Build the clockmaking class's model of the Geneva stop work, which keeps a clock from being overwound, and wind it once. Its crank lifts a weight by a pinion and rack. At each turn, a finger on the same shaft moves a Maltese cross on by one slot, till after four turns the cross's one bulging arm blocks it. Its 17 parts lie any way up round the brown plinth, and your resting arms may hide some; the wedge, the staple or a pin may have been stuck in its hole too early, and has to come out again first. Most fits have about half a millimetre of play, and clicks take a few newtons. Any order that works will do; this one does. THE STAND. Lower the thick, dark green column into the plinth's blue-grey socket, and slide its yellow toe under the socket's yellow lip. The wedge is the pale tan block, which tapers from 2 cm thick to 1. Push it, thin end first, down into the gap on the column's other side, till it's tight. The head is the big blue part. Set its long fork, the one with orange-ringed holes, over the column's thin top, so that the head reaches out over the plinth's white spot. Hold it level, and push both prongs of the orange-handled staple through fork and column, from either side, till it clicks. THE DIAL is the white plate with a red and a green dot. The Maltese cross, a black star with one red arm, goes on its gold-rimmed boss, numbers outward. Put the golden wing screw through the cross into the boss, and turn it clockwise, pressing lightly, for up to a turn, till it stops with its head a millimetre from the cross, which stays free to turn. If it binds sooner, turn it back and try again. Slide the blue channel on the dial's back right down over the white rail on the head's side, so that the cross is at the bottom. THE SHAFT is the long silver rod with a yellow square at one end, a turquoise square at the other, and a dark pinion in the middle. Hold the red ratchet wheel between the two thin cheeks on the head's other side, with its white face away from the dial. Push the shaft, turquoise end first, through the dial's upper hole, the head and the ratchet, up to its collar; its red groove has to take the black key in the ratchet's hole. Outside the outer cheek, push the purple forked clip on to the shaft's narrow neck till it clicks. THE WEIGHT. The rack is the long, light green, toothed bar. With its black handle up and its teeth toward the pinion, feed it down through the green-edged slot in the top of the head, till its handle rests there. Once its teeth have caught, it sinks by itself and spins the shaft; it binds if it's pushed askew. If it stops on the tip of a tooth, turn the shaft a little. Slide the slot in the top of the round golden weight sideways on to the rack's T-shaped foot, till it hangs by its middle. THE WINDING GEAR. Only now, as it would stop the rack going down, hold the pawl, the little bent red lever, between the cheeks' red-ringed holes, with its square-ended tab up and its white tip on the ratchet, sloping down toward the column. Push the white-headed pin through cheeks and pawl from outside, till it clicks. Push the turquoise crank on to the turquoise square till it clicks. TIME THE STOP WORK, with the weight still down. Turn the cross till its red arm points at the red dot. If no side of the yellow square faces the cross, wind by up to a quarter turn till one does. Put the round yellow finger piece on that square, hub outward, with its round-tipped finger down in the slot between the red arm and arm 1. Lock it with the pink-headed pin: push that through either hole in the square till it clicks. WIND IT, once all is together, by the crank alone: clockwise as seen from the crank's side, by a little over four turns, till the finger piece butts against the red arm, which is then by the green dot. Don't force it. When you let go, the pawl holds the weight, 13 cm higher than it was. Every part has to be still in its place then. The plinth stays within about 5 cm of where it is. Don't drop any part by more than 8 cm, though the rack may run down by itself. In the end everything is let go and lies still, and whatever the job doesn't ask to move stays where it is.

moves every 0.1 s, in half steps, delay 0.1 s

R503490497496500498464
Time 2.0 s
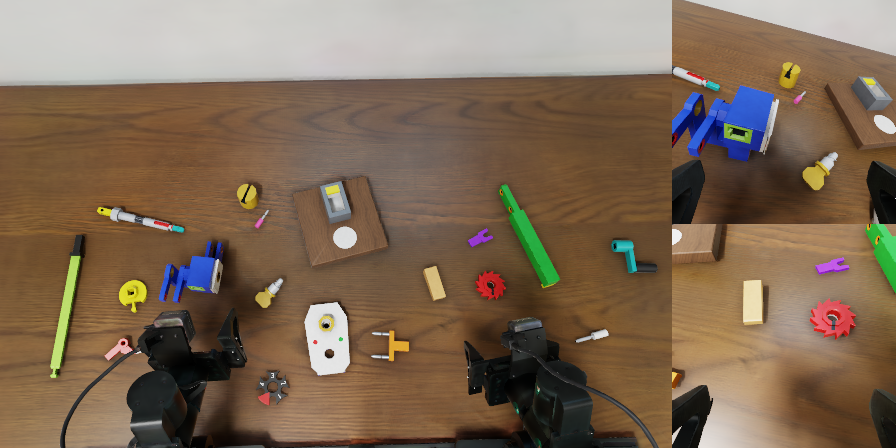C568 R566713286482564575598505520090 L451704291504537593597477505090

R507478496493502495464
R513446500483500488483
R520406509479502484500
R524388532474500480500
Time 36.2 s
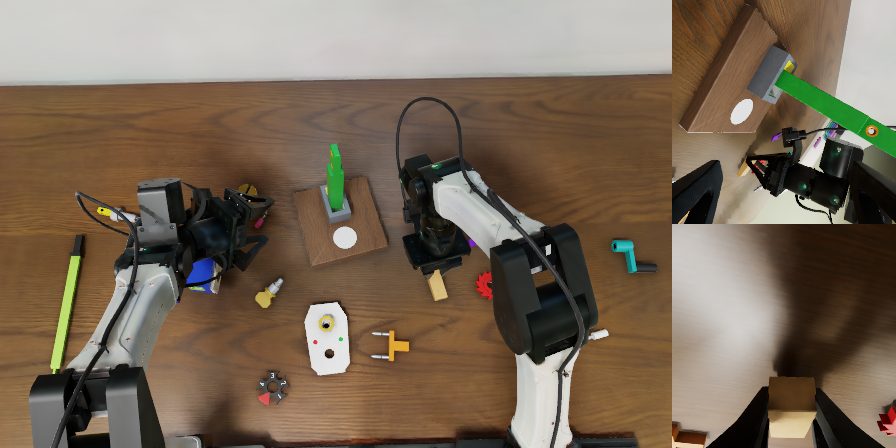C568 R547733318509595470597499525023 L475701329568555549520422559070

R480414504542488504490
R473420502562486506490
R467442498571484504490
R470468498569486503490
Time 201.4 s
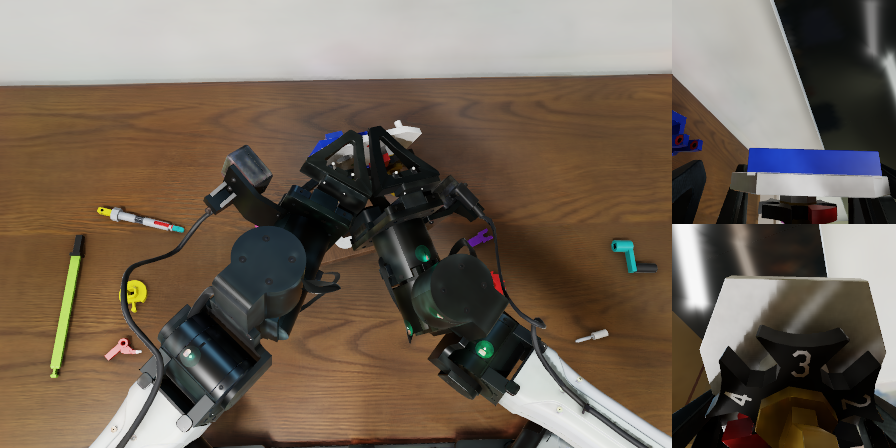C568 R508626322461485591465594501072 L503627318533514594534406502089

L495478504
L495478504
L495484504
L500492503
hold
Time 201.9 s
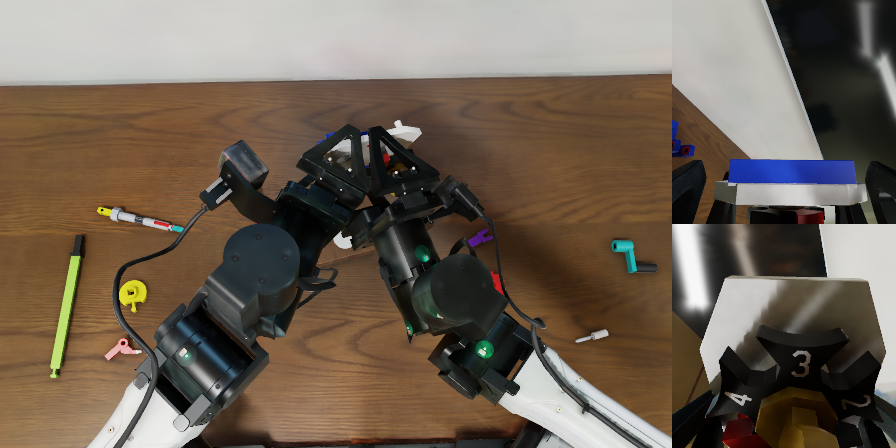C568 R508626322461485591465594501072 L502625319533511594533406500089

hold
hold
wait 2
L500500500499500498460
L498500501500500500460
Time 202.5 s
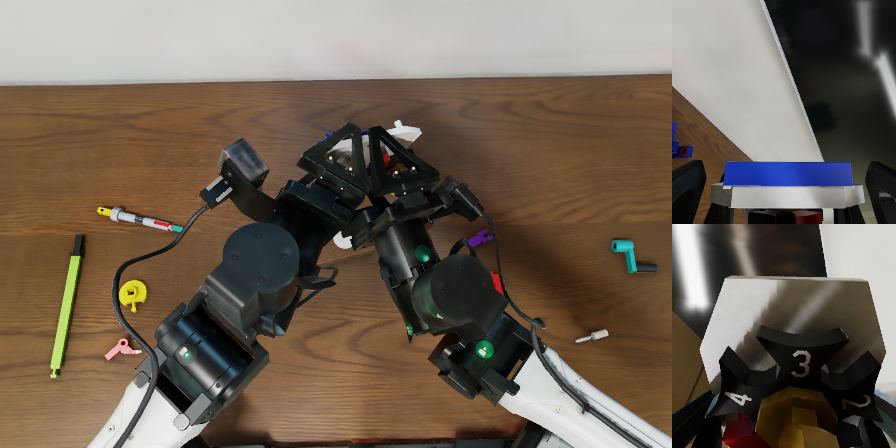C568 R508626322461485591465594501072 L503624319533511594534406499078

L499502498500500500460
L499500498499500498460
L499500498499500498460
hold
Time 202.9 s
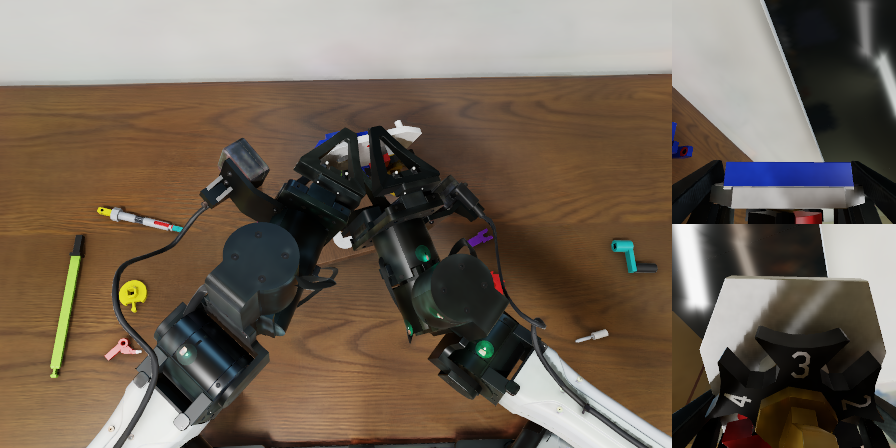C568 R508626322461485591465594501072 L503624319533511594534406499068

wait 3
R500500500500500500518
R500500500500500500518
R500500500500500500515
R498504501
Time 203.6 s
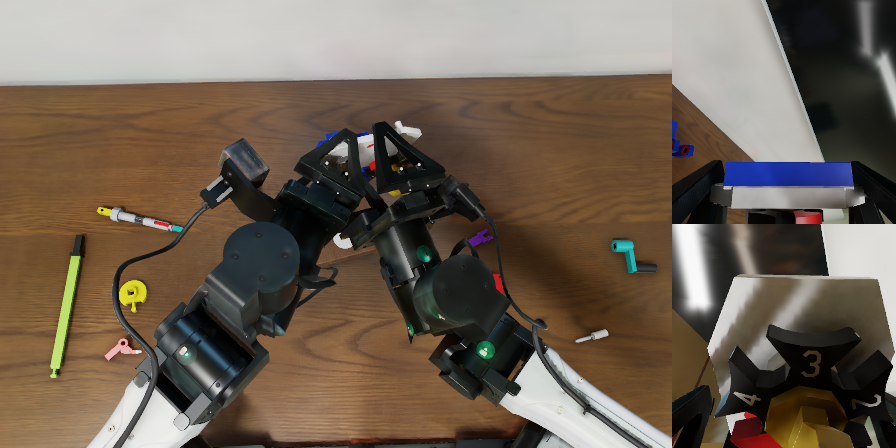C568 R509625321461484591464593501088 L503625319533511594533406500068

R497506503
R496506501
R497506503
R497506503
R497504503
R497506503
R497504503
R497504503
R497504503
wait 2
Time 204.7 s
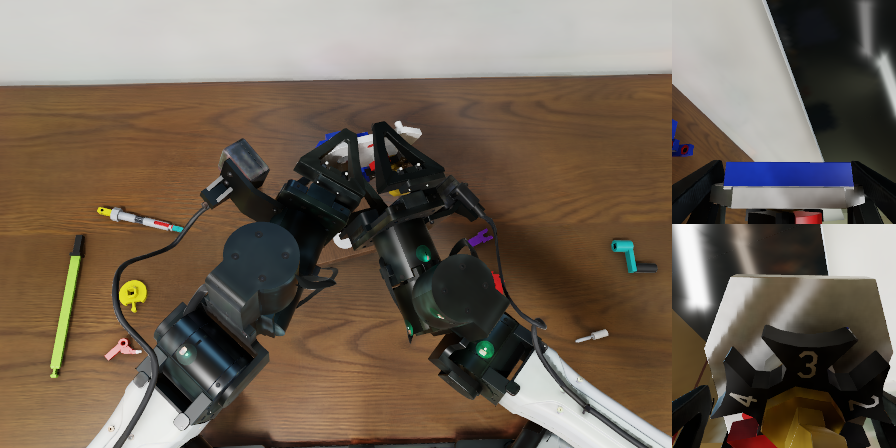C568 R509625322461484591465594501088 L503625319533511594533406500068

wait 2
R500500497 L500500500
L502500499
R501500492
R501502486
R505502481 L503500497
R508504475 L503500497
R513502466
R518502459
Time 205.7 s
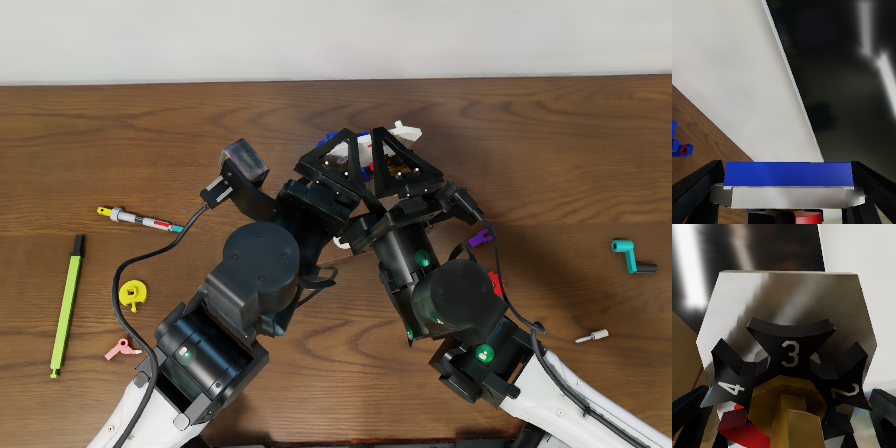C568 R509626319460485590465594500088 L503624319533511594533406500068

R524504450
R527506444
R558510458509502480500
R588514475517504460500
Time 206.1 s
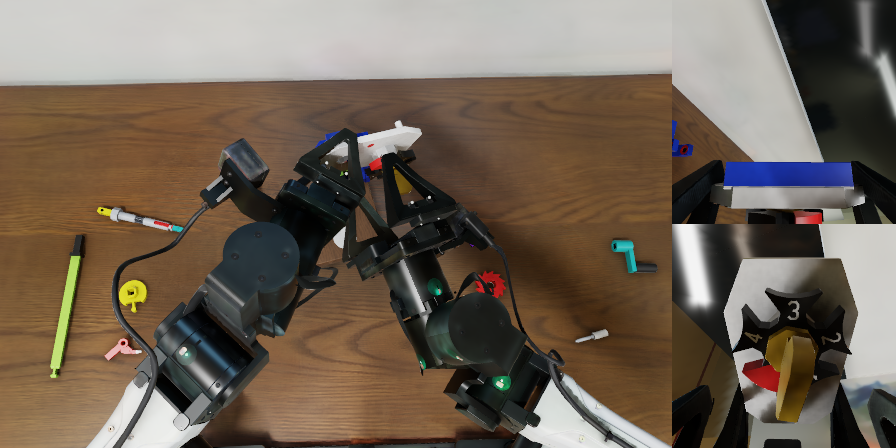C568 R512627312459484590464593501088 L503624319533511594533406500068

R599516491527500442500
R588516500533496429500
R562528503533488421500
R541536503533482417500
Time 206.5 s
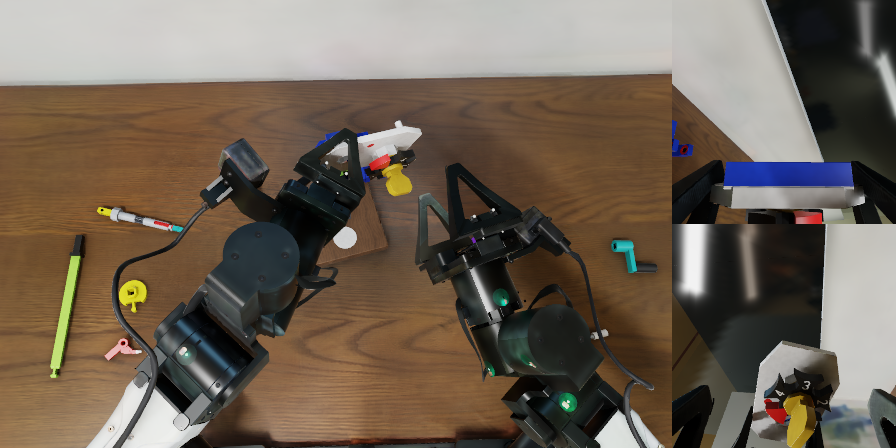C568 R531629313462485591489599512088 L503624319533511594533406500068

R529542504533478414500 L498504501499502508490
R524544504533476414500 L495508504500502516490
R522548505534474412500 L495518507499510534490
R522550508534472412500 L495526509498514548490
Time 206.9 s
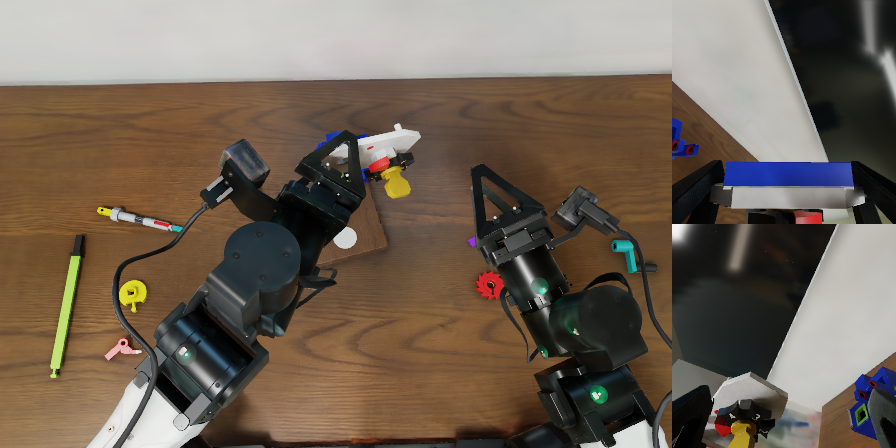C568 R543634317455489589528592526088 L502626319533514593537407500068

R524552514537470416500 L496532514499522562490
R526550520541468417500 L503538516500530570490
R535568533538468417500 L507544518498536574490
R543574540539468419500 L508546516498542574490
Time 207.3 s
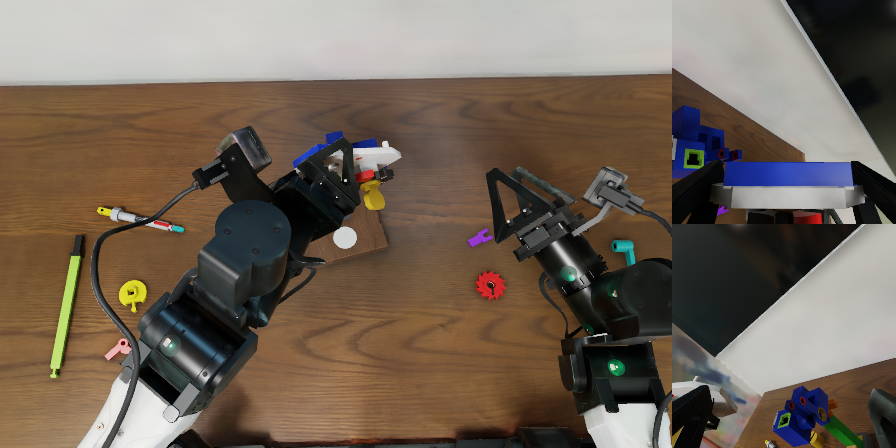C568 R554641325445495583562564545088 L499632320535529589566425498068

R549578540542468425500 L508542516500546572490
R551582541540468431500 L507540515499550571490
R535564523534472447500 L506540513499556568490
R519546510525476461500 L504540515499560565490
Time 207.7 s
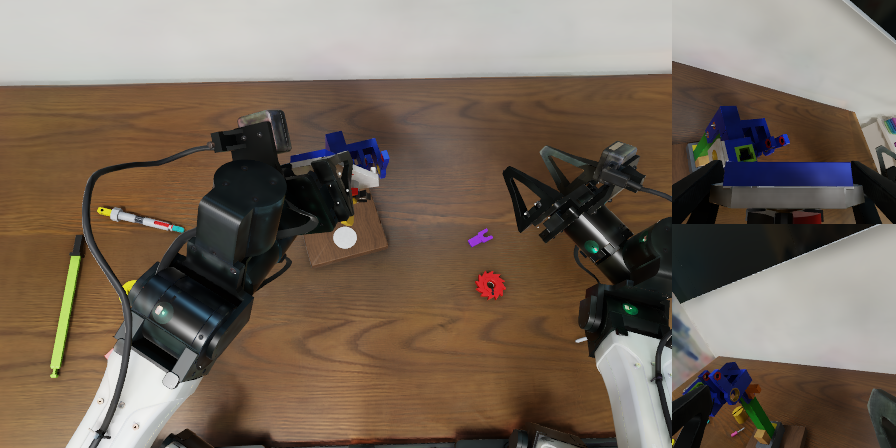C568 R565654335438502578573537557088 L497637322538544581585449487068

R502512496521482475500 L504540515501564561490
R496498493516488485500 L504538515501568558490
R495490494511492491500 L503536516501574551490
R497490497506496495500 L504536517501578546490
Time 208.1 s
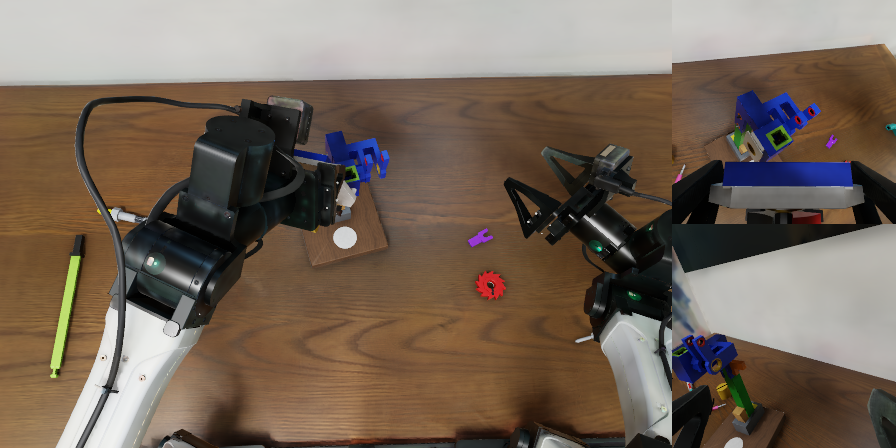C568 R566659335432503573572524566088 L495643324542561567590477464068

R500492500505498496500 L504534520505584537490
R502490499505498496500 L504534520505588532490
R500492500 L502534524508590522490
R501492502 L503534529511590514490
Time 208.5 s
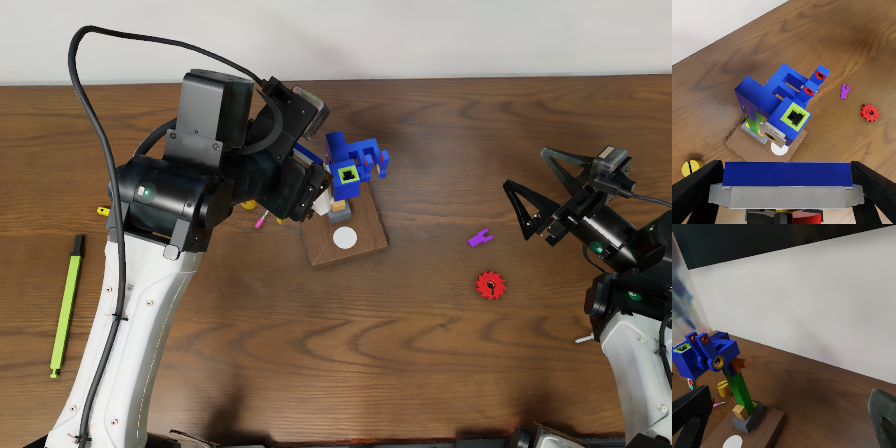C568 R566659335431503572571521567088 L492648327549573548575493434068

R501492502 L508538532514588501490
R501494502 L512540534516584495490
L523538525512568490490
L531536516511550488490
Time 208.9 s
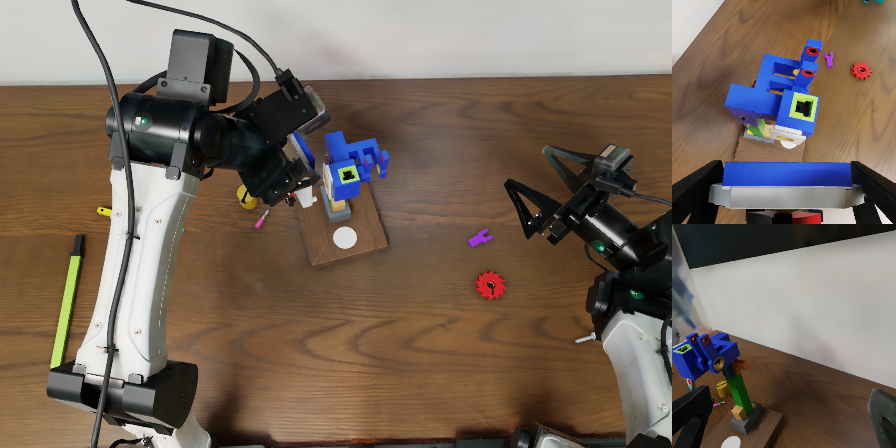C568 R566658335431503572571520568088 L491655334560575529545499411068

L528520503505532488490
L519510498501520489490
L514514499495512491490
L512514498494508492490
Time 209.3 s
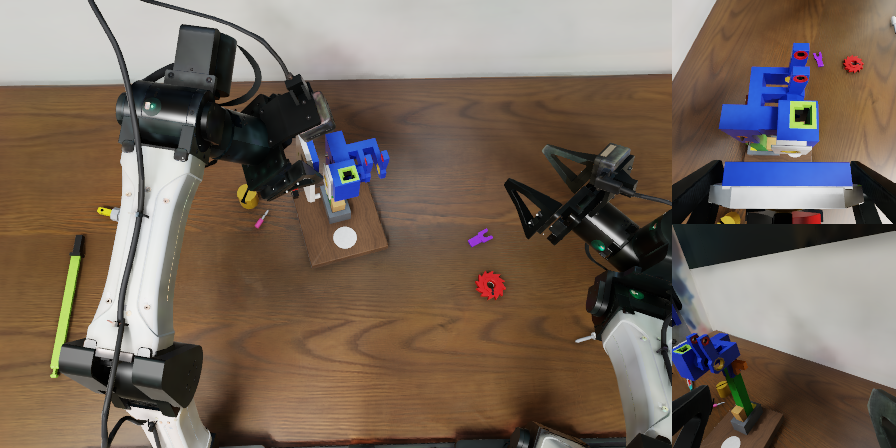C568 R566657335431503572571520568088 L493656335565572524531504405068

L510516500492506491490
L510516500491506492490
L510516500492504494490
L506514501493502495490
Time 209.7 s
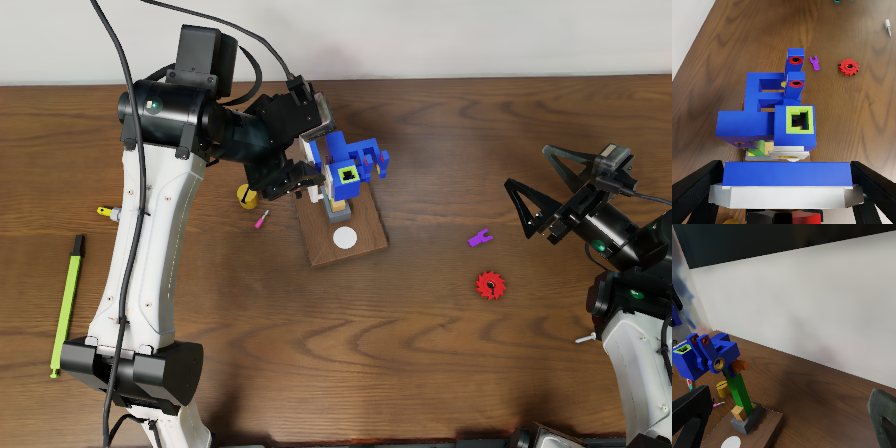C568 R566657335431503572571520568088 L495657335567571522529502404068

L502506496
L500504497
hold
hold
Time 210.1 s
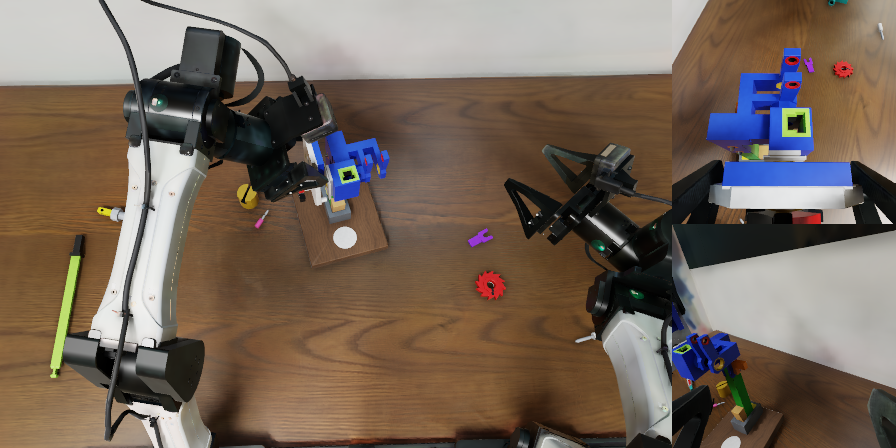C568 R566657335431503572571520568088 L495658335569570520528500404068

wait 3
L497498503
L498498501
L498498501
hold
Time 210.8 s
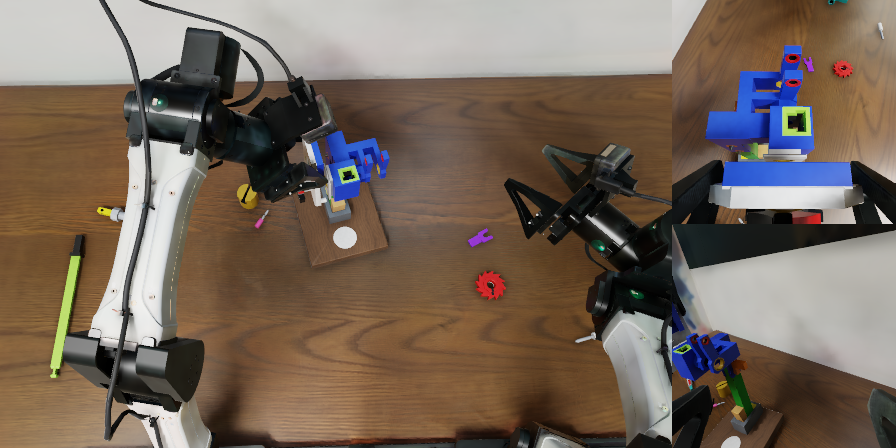C568 R566657335431503572571520568088 L495659335569570520528499404068

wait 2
L503498500
L506500501
L508502501
L513504500500500503490
L514502499
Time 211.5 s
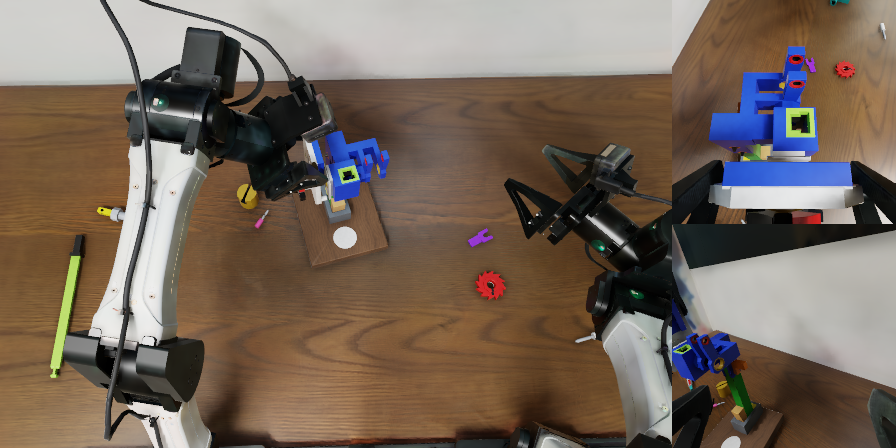C568 R566657335431503572571520568088 L495659336569570520528500404068

L516502500
L518502500
L521504501
L516506500
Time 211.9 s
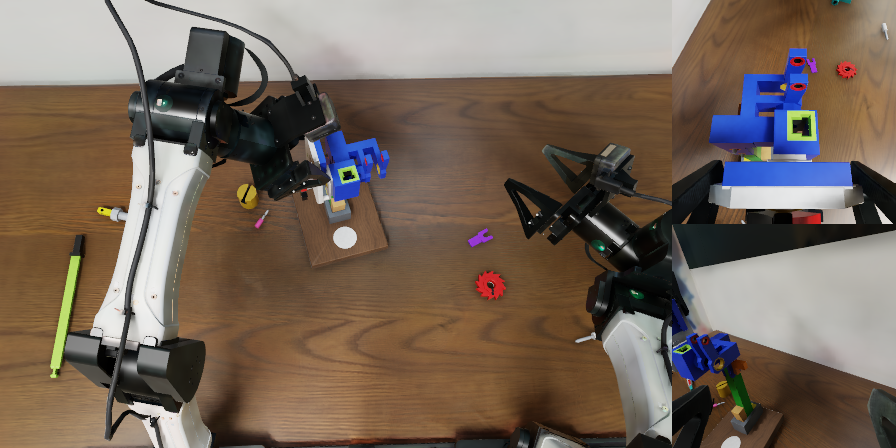C568 R566657335431503572571520568088 L496659336568570521529500404068

L513510500
L509514498
L510512497
L509508495
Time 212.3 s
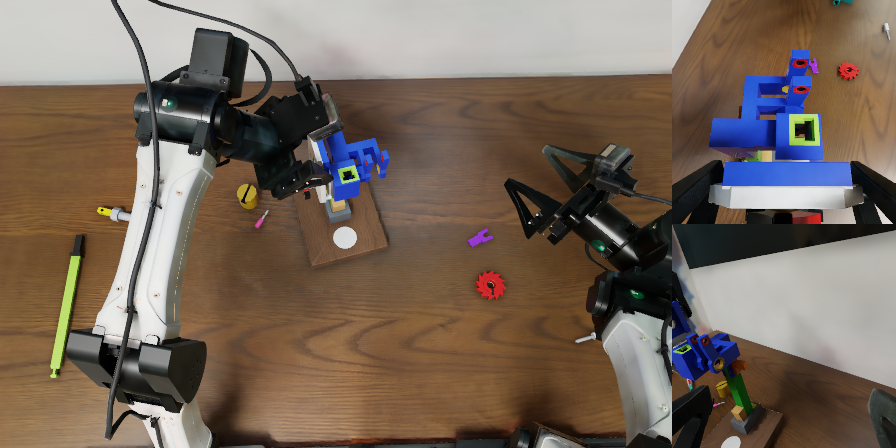C568 R566657335431503572571520568088 L497660337568570521529500404068

L509502495
L509500492
L509498492
L509496492
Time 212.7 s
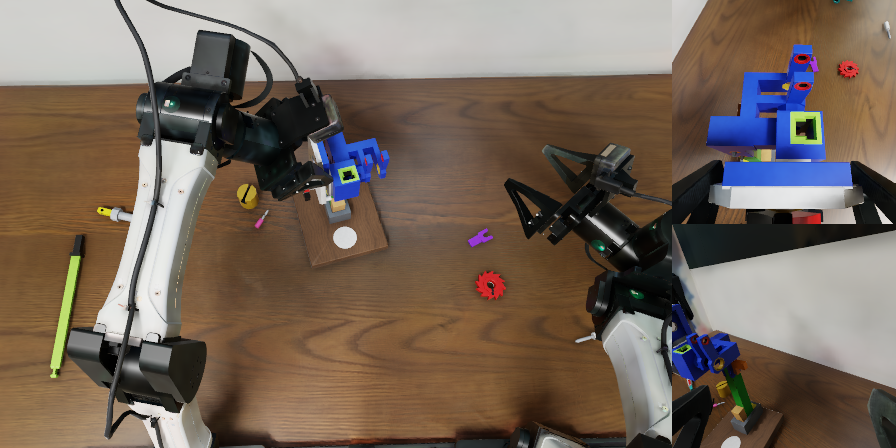C568 R566657335431503572571520568088 L497661337568571520529500404068

L508494494
L505492496
L500492497
L499492498
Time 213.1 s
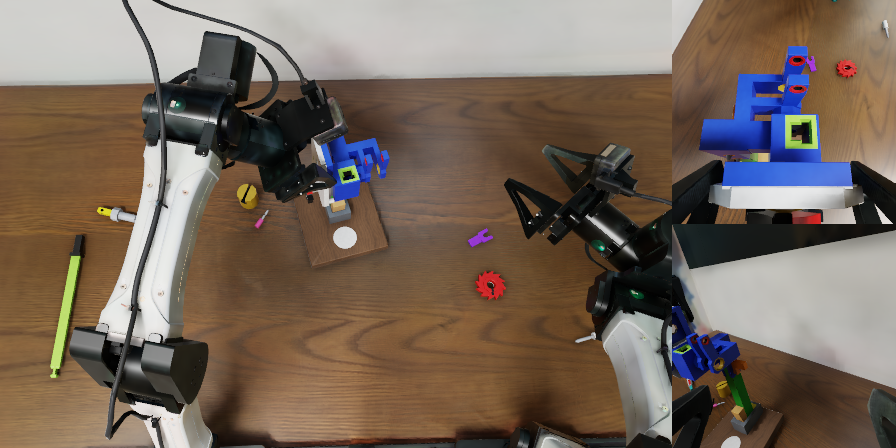C568 R566657335431503572571520568088 L498662336568571520529499404068

L499492498
L500492497
L500492497
L500492500
L500496500
hold
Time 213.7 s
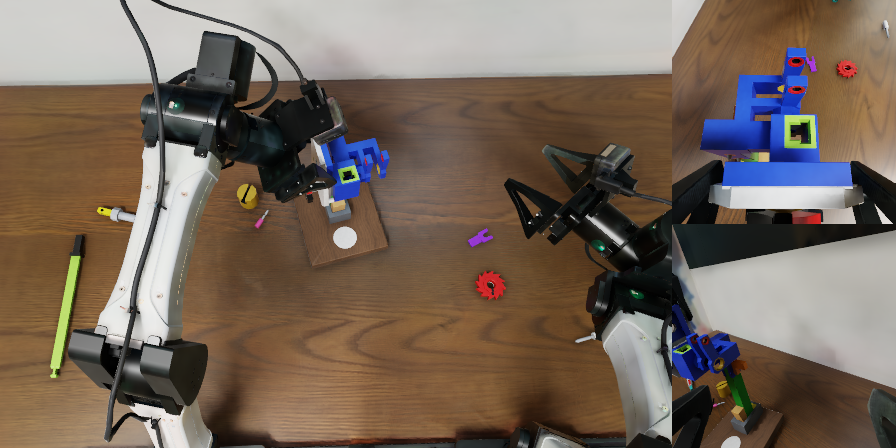C568 R566657335431503572571520568088 L498661336568571520529500404068

hold
L503498500
L503500500
hold
L503502500
L503502500500500497490
L504504499
L502506496
L503510495
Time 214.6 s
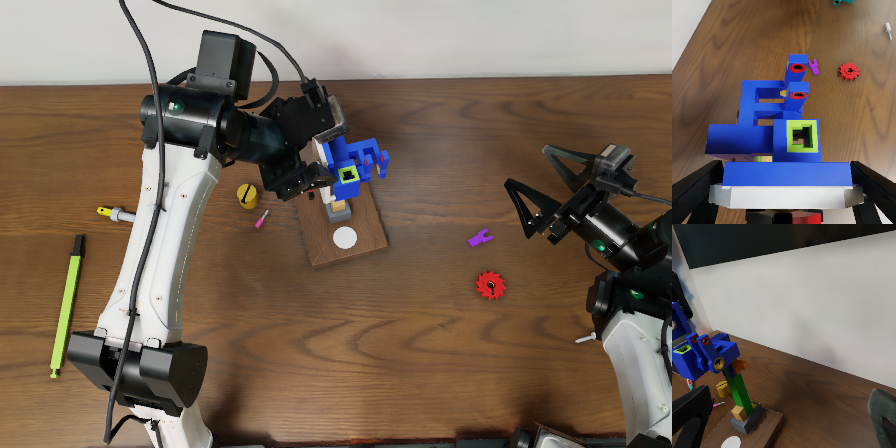C568 R566657335431503572571520568088 L498660336568570522529502404068

L502512496
L502514496
L503510497
L503506497
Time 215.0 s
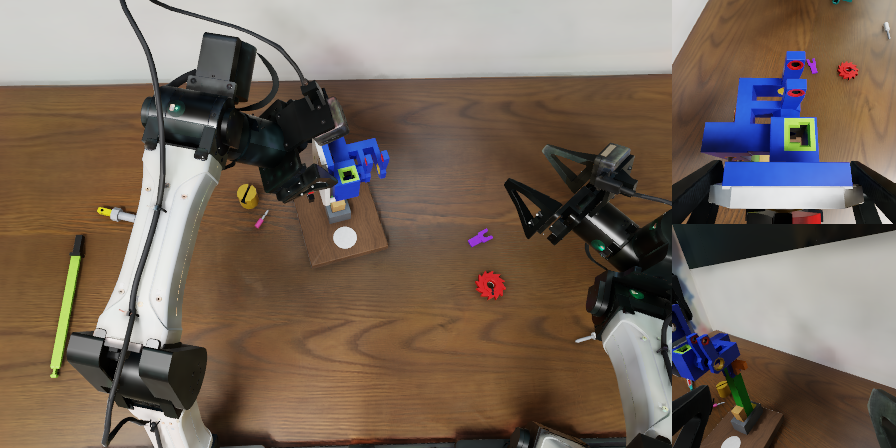C568 R566657335431503572571520568088 L498661336568570521529500404068

hold
hold
hold
hold
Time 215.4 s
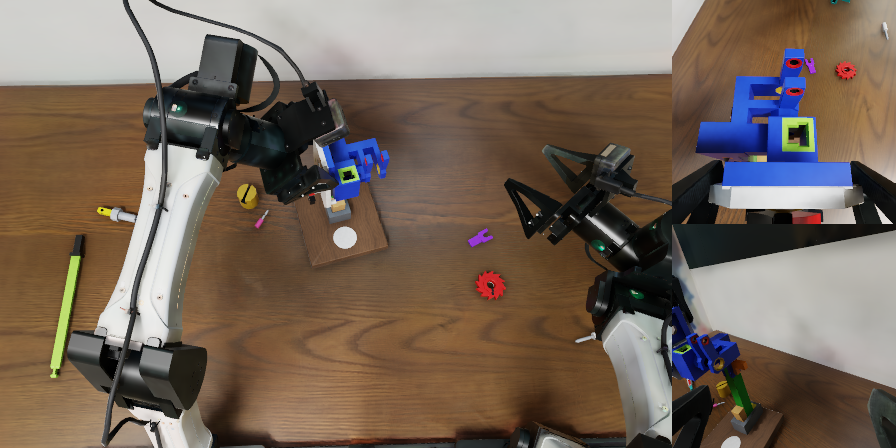C568 R566657335431503572571520568088 L499662336568570520529499404068

L498500501
L494500502
L494502502
L495504504
L494506502
L494506502
L494506502
L494504502
L494504502
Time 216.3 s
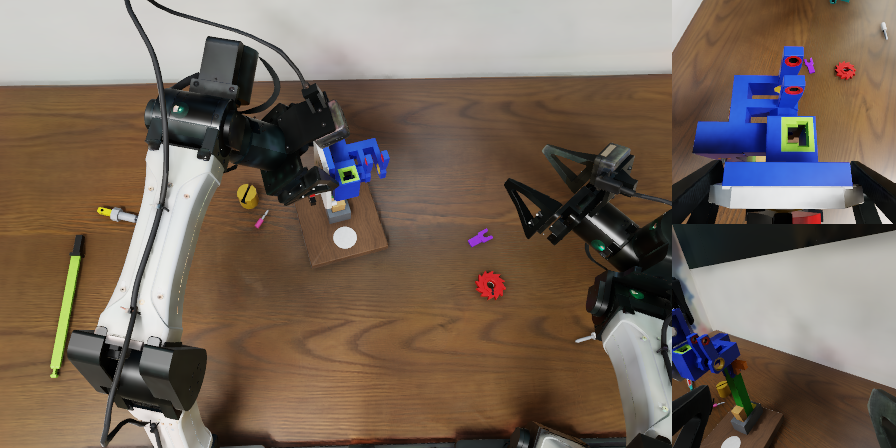C568 R566657335431503572571520568088 L499663336569570520529499404068

L494504502
L494504502
L494504502
L494504502
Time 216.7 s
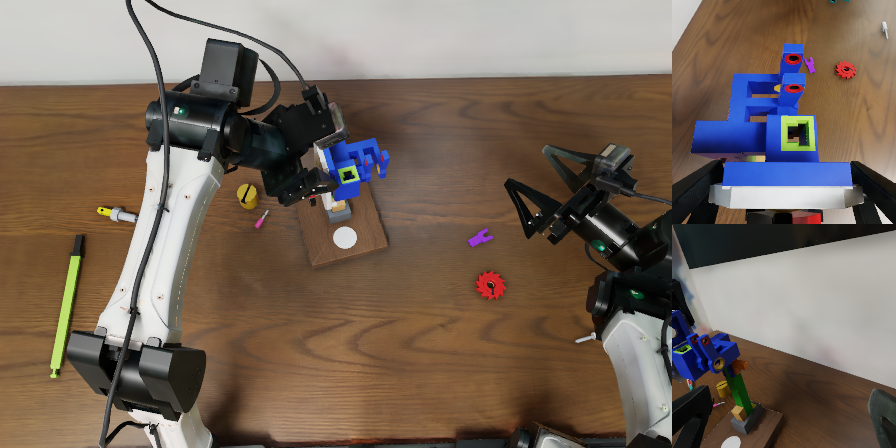C568 R566657335431503572571520568088 L499663336569570520529499404068

L494506502
L494506502
L494506502
L494502502
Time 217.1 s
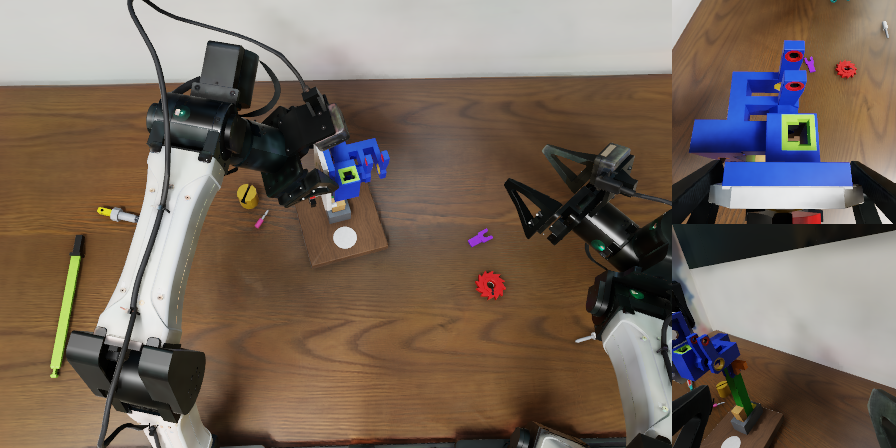C568 R566657335431503572571520568088 L499664336569570520529499404068

L494500502
L494500502
L494500502
L495500504
hold
L500502500
L502502499
L502506499
L502510499
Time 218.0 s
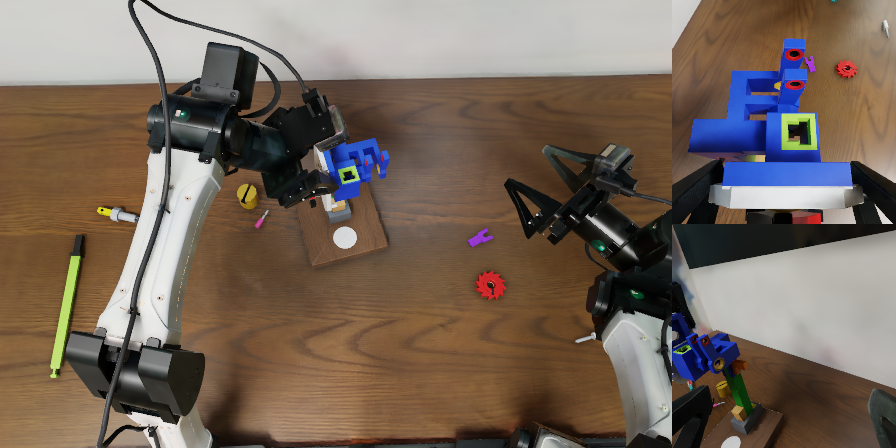C568 R566657335431503572571520568088 L499665336569570520529499404068

L500512500
L500514500
L500514500
L500514500
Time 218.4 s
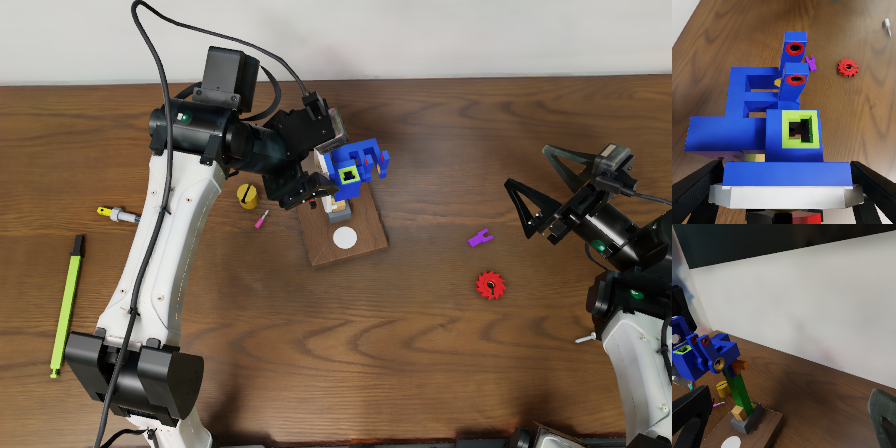C568 R566657335431503572571520568088 L499666336569570520529499404068

L500510500
L500504500
hold
hold
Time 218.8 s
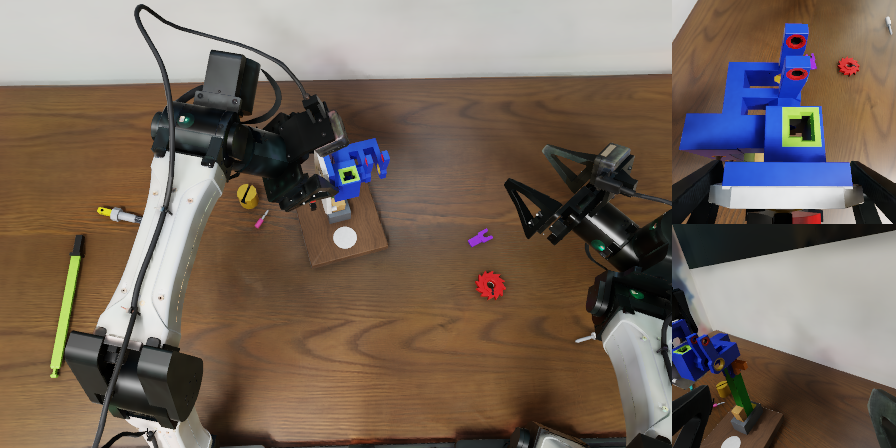C568 R566657335431503572571520568088 L499668336569570520529499404068

hold
L500502500501500502490
L500504500
L500508500
L500512500
L500514500
L500516500
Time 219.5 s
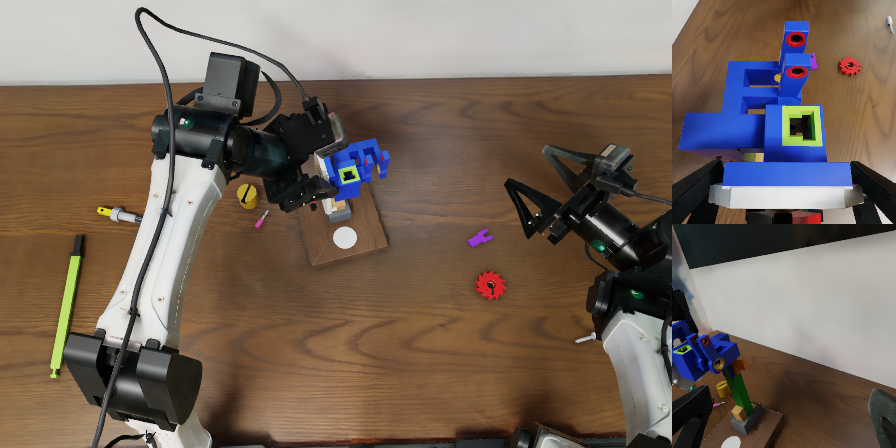C568 R566657335431503572571520568088 L499668336569570520529500404068

L500516500
L500516500
L500512500
L500508500
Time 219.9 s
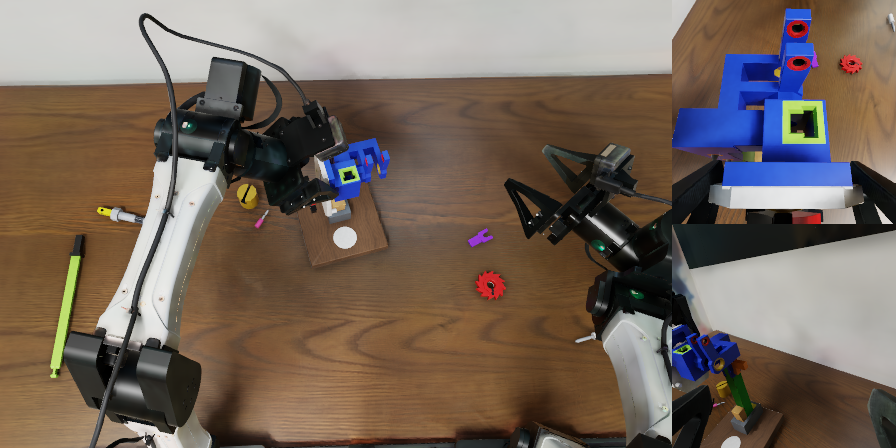C568 R566657335431503572571520568088 L499671336569570520529500404068

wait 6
L498502501
L498502501501498502490
L498508501
L498512501
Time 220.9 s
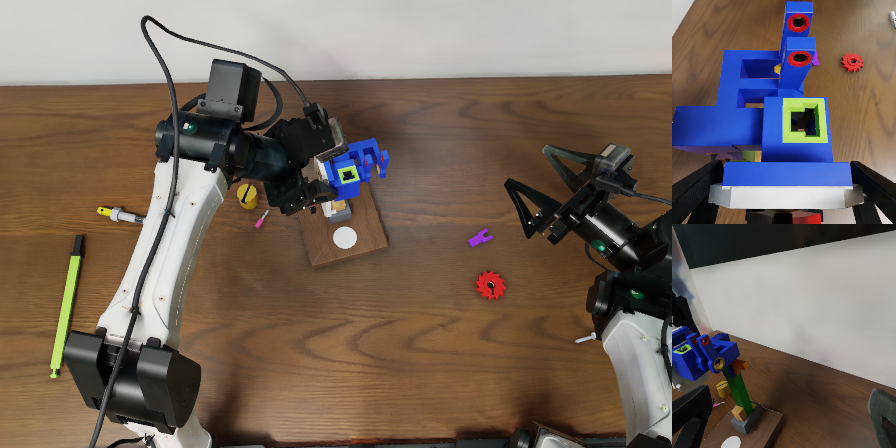C568 R566657335431503572571520568088 L498671336568570521529500404068

L498514501
L498516501
L498514501
L498514501
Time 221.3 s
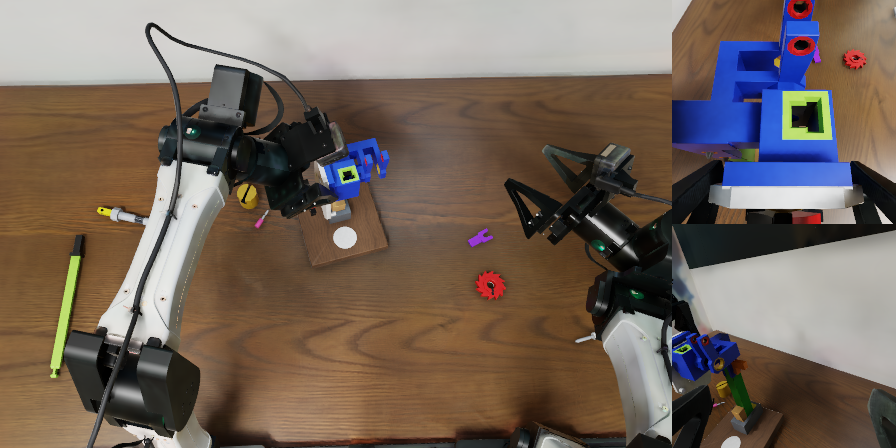C568 R566657335431503572571520568088 L498674336568570521529501404068

L498508501
hold
hold
hold
